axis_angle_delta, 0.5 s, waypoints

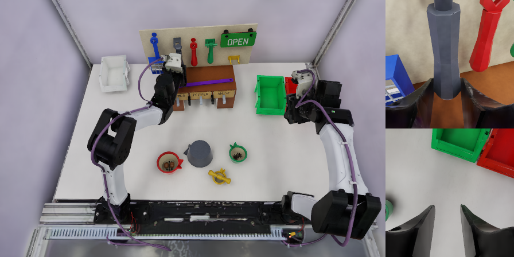R 313 -314 203, 69 18 -70, 26 -97 0, 35. L 535 90 208, 98 -21 2, -21 -98 0, 32. Camera -166 14 957, 49 3 -87, 1 -100 -3

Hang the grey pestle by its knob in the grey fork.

right gripper: 3.5
left position: 0.3 0.5 0.2; rotation: -0.02 0.72 0.69 0.7; gripper: 1.8
